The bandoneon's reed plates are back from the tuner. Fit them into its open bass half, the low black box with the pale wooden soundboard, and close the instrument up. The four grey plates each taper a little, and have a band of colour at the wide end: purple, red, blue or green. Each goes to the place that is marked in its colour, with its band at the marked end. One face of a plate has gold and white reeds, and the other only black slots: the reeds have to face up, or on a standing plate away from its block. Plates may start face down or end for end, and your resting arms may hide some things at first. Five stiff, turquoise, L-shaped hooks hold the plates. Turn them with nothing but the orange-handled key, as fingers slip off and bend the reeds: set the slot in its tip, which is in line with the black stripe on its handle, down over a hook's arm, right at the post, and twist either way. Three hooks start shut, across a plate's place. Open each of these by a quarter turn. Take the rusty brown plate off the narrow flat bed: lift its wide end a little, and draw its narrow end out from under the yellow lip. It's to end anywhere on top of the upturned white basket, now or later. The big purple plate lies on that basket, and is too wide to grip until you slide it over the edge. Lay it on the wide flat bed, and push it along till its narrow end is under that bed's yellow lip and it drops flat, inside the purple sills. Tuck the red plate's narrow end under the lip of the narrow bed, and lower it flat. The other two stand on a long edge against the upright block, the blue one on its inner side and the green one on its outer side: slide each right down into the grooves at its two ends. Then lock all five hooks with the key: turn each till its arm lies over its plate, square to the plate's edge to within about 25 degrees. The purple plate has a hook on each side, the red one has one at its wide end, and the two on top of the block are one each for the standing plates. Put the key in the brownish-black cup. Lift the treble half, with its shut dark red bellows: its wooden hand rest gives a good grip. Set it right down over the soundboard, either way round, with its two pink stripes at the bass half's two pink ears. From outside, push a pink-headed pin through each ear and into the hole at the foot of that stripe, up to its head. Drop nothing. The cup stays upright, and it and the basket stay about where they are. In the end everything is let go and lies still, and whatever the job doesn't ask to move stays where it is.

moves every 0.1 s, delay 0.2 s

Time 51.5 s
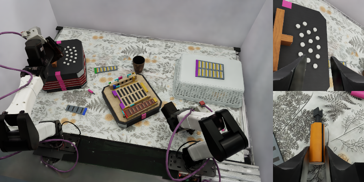C555 R577738373578547541547500412020 L413682442499528596587454514033

R501501497
hold
hold
hold
R500498500
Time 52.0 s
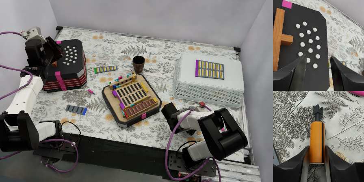C555 R577739372578548541547498412020 L413682442499528596587454514033

R500498500
R500498500
R500498501
R501498501
R500498501
R500498502
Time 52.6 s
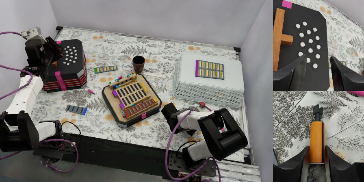C555 R577739371578548540547497412020 L413682442499528596587454514033

R500498502501500500520
R500498502501500500520
R500498502501500500516
R499498502
R500499502
R500499502
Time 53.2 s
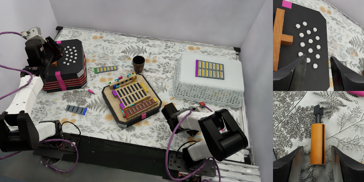C555 R577739371578548540547497412039 L413682442499528596587454514033

R500499502
R499499502 L507499502500507508500
R499499502 L515497504500515517500
R497495501 L529490514502525527500
R496492500 L543481524505534533500
R493483498 L557478531509542538500
R490477496 L563481532511545540500
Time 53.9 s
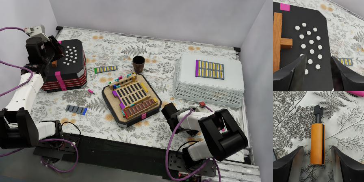C555 R577739371578548540547497412039 L417681445508528596595469501033

R493471488498501499500 L571487532515547541500
R499469480495502498500 L577490532518549541500
R508468471490505498500 L582493529522549539500
R515468465486506500500 L583494527526549536500
R513466477486510508489 L585497521529549533500
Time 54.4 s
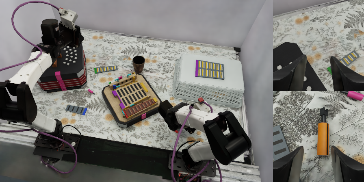C555 R574727370578548540548497412039 L445678461548529583581520445033

R511465490487513515489 L588498517532549530500
R507468511484511521481 L593501512535549526500
R501475526481505526489 L597503507537549523500
R500485543479492529483 L596506499538547519500
R499491558481481532490 L594507494539545515500
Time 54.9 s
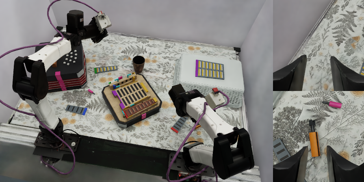C555 R579712371574563522531497405019 L473682470575529559535558426033

R503495571487466531490 L591510485539544511500
R505495580493455530500 L590511481539544508500
R514494585501446523500 L588515473538543505500
R521490588508441517500 L587519467537542502500
R528487586515439509500 L580523461534539499500
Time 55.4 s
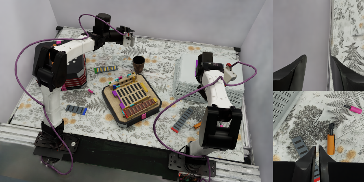C555 R587709396540589523560494420003 L510691468593526524487588454033

R533483585519439503500 L575524459531537497500
R539481579522444496500 L563523460527532496500
R543481574524450492500 L554520462523528495500
R542484565523459490500 L541518466516522496500
R540485558521465490500 L533518471511518496500
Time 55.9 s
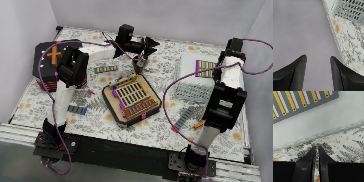C555 R602707417516586548592504461003 L534703458597524498476596487033

R533488552519473491500 L524513476508514497500
R529490547517478492500 L518510480506512497500
R523497539515483494500 L512504484505510497500
R519501534513486496500 L509499487503508497500
R513503527511489497500 L507497488502507498500
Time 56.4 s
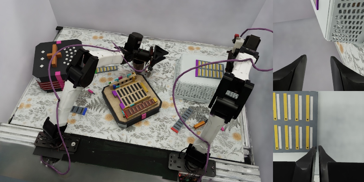C555 R616708431508578562599499489003 L542709453596524488476597501033

R508502523510491498500 L506498489500506499500
R504496521510493499500 L506499489500506499500
R503493518510494499500 L505501488499506499500
R502494516509495500500 L504504489498505500500
R501495514508496501500 L503505491498504501500
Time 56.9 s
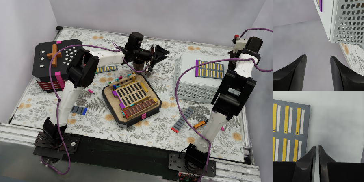C555 R618710434506576565600497494003 L543707452597522486479598504033

R501496513507496501500 L501504496
R500497513507497501500 L500503499
R500497511506497501500
R500498509504498501500 L498501501
R499499505 L499501502
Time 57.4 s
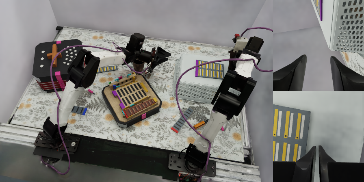C555 R619709437504572569600497497003 L544709449596522482478598504033

L499500502
L499500502
R500498500 L499499502
R501498499 L499499502
R501498499 L499499502
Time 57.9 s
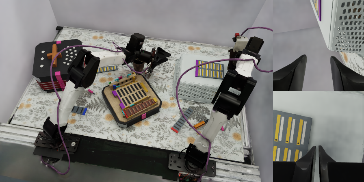C555 R619709438503571570600498498003 L544709449596522482478597503033

R501498499
R501498499 L499499502
R501498499
R501498499
R500498500
R500501499
R500505498
R498510498
R496515499
R496517499
R496518498
R495513500
R495511500
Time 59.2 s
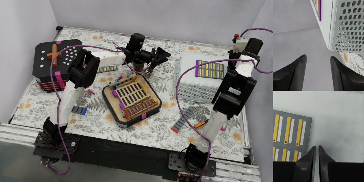C555 R619711438503571570600498498003 L544709449596522482478597503034

R491510500
R488510500
R483509501
R477506503
R472503504
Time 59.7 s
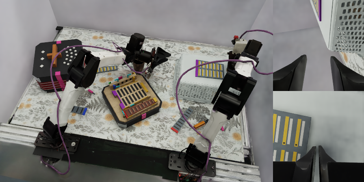C555 R617714438503572570600498497003 L544709449596522482478597503034

R472500504
R475499501
R476499500
R478499500
R478499499
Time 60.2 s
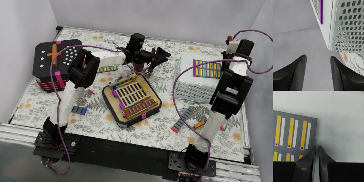C555 R612715440504572570600497497003 L544709449596522482478597503034

R478499499
R479499498
R480499498
R480499498
R481499497
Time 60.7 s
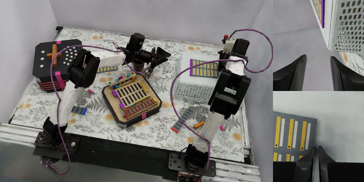C555 R608715441504572570600497497003 L544709449596522482478597503034

R483499497
R485499496
R488499496
R488499496
R488499496
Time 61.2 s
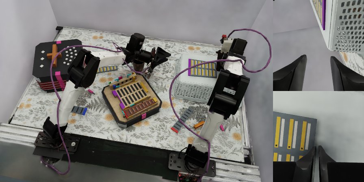C555 R607715441504572570600497496003 L544709449596522482478597503034

R489499496
R492499498
R498499499
hold
hold
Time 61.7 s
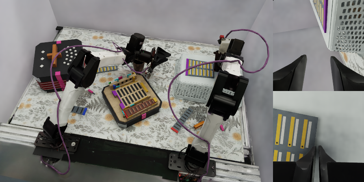C555 R604715440504572569600498497003 L544709449596522482478597503034

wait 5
R499499500
R496499501
R489500502
R483500503
R477500505
R474500507
R481500507
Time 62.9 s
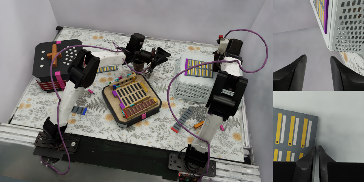C555 R600715440504572569600498497002 L544709450596522482478597503034

R485500506
R488499506
R487499506
R488499506
R489499506
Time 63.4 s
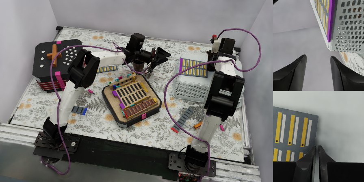C555 R594715441504573568600498497002 L544709450596522482478597503034

R490499506
R490499506
R490499506
R490499506
R491499506
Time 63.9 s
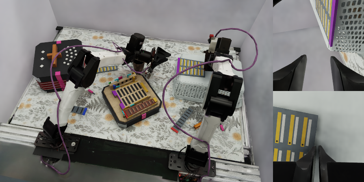C555 R592715441504573568600498497002 L544709450596522482478597503034

R493499506
R494499506
R495499505
R496499505
R497499505
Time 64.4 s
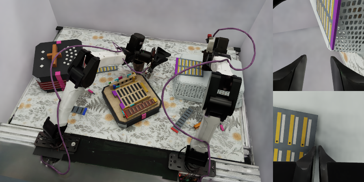C555 R590715442504573568600498496002 L544709450596522482478597503034

R497499505
R497499504
R498499504
R499500502
hold
hold
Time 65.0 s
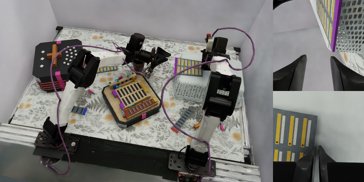C555 R589714443504572569600497497002 L544709450596522482478597503034

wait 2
R503500499 L502492501500499500500
R506499499 L503484502499498500500
R509493498 L508471501502497497500
R513488497 L511462498503496495500
R511488498 L510467496503497495500
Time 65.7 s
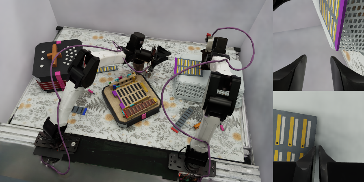C555 R589714443504572570600498497002 L545705451596521484479598504034

R512478497 L510484490502498496500
R513472497 L509499487501500498500
R510475497 L506503489
R509479496 L503515490
R507486494 L502522491498500502500
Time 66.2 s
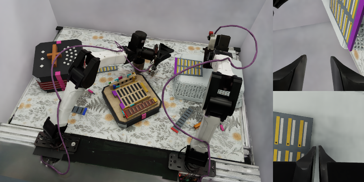C555 R591709444504571570600498496002 L548703450597519486482598506034

R506489493 L502527492497500503500
R507487495 L502529492496500503500
R507486496 L503531492496500504500
R507486497 L503533491496500504500
R507488497 L503535491496501504500
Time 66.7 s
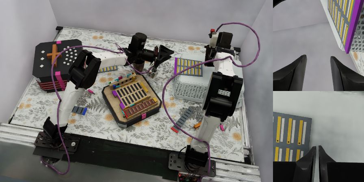C555 R592708443504572569600498496002 L548705450597518487482598507034

R507489497 L503537491496501504500
R507489497 L503539492495501505500
R507489497 L502540492495501505500
R506490498 L502540492495501505500
R503494498 L502536491496501505500
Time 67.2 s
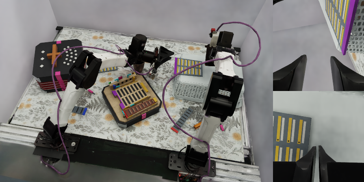C555 R593706443504572569600498497002 L548707450597519487482598506034

R500498498 L502533491496501504500
L502531491496501504500
L502530491496501504500
L502531492496501504500
L502531492496501504500
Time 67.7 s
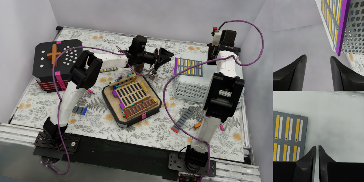C555 R593704442503572569600498497002 L548708450597519487482598506034

L502528492496501504500
L501519495497500503500
L500505498
L500496501
L499494502
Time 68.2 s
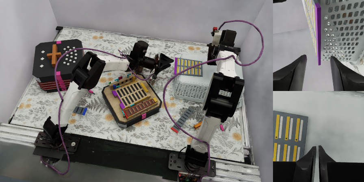C555 R593704442503572569600498497002 L549718447596523485477597502034

L499494502
L499494502
L499494501
L499495501
L499495501
L499495501
L499495501
L503496500
L506497500
L511499499
L516500497
L520500496
L518504496
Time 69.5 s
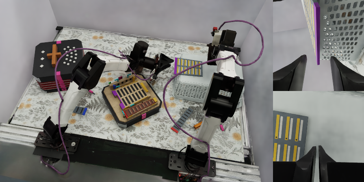C555 R593704442503572569600498497002 L550716447597522486478598503034

L516512496
L513516498
L513515499
L513513498
L513512496
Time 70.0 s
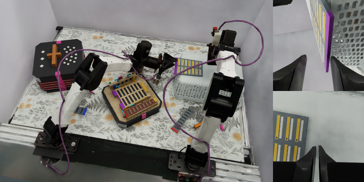C555 R593704442503572569600498497002 L554715447597521486479598504034

L512512496
L510512497
L508511498
L507511498
L506511498
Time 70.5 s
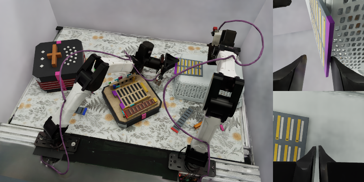C555 R593704442504572570600498497002 L556716446597521487480598504034

L506511498
L506511498
L505511498
L503509497
L501505499
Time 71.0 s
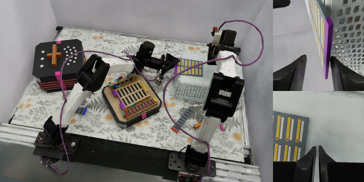C555 R593704442504572570600498497002 L558718446597522486479598503034

hold
L499497501
L499498501
L499499501
hold
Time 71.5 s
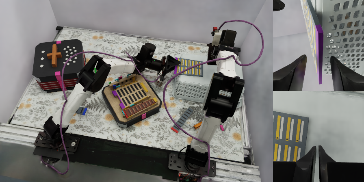C555 R593704442504572570600498497002 L558719446596522485478597502034

hold
hold
L499499501
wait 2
L499496501501499499491
L500493501501499499491
L500487501501499500481
L501482500500499500487
L502477499500500500488
L503470499
L503467498
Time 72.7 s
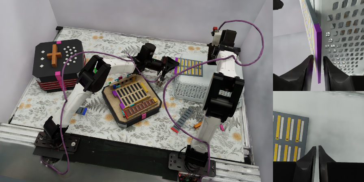C555 R593704442504572570600498497002 L558719446596524486476597501011

L503468498
L503468498502500497489
L503467498503500496489
L503469497503500496491
L502474496502500497492
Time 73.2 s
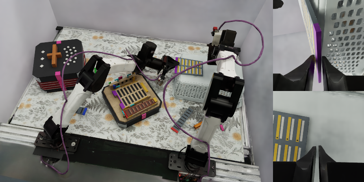C555 R593704442504572570600498497002 L558717447596524486476597501008

L501476496501500498493
L501477496501500498493
L501479496
L500486497500500500494
L500495498500501500495
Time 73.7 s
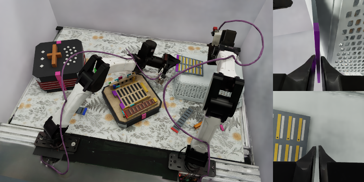C555 R593704442504572570600498497002 L559712446597522487478598503005

hold
hold
hold
L500494500
L500489499
L498480499500499501496
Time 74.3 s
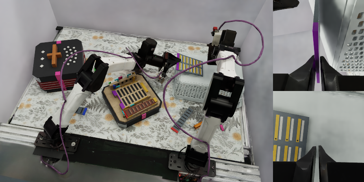C555 R593704442504572570600498497002 L559711446597522487478597502005

L497472500500498501496
L488463496499493503496
L482455493499488504496
L472447483500485505496
L465440475501484504496
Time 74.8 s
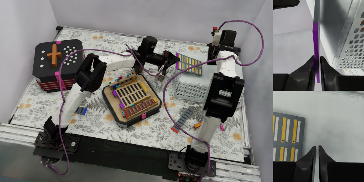C555 R593704442503572570600498497002 L555708445595529490470595496005

R489500500500498503500 L458442469503484503496
R477500500500496505500 L454449468503484502496
R456499499500492510500 L448463470503484503496
R437496498500488514500 L444474472502483504496
R416490495500484518500 L440486474502482505496
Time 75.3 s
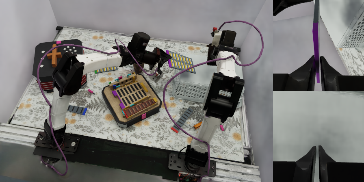C555 R590706442500573568600501499002 L536688428592539507462592489005

R406485490499482520500 L437491474502481505496
R402484481497481521500 L432499473503481504496
R402485474496481521500 L428504472503482504496
R404488467493481521500 L428510474504483503496
R408489462492481521500 L431514476504484502496
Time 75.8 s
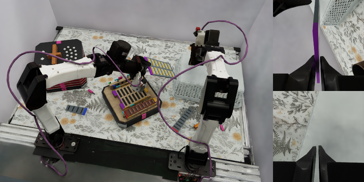C555 R558703438472571565596519520002 L508687412585548523456587480005

R413488458490481520500 L442518481504486501496
R417488453489482520500 L451521484504488501496
R422487450489482518500 L462521490503490500496
R426488448489482516500 L468522494503491500496
R436488449489483514500 L476518499504492499496
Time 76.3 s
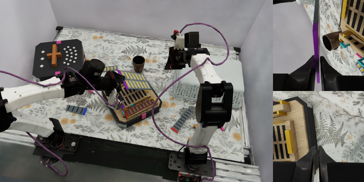C555 R531701427449568552586537537002 L486693400579551534455586477005

R445489452489485512500 L482515502505492497496
R455490456489487511500 L489521503504494498496
R462491458490489510500 L494527504503495499496
R470492464491491509500 L502523507503496498496
R476493469492492508500 L507515509504497496496
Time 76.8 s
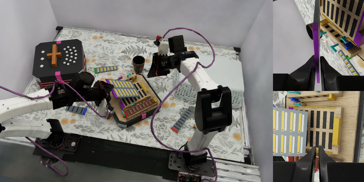C555 R513698413434565537574549547002 L475703397575554538453584474005

R483493478493494506500 L510502510505498494496
R488495483494495504500 L512495511505498493496
R491496485495496503500 L511494510504498494496
R492496486495497503500 L510494510504498495496
R492496487496497503500 L510496509504498496496
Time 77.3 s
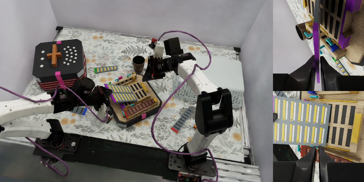C555 R509697409430564532570553548002 L474708396574554539453584474005

R492496487496497503500 L509496509504498496496
R493496489497497503500 L509495508504499496496
R496496492498498502500 L507492506504499495496
R498498496 L506491504503500495496
L505491503503500496496
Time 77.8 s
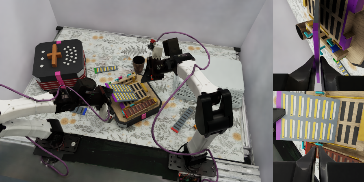C555 R507696406428563528567556548002 L475709398574553541453585474005

L504493502502500497496
L502496501
hold
hold
hold
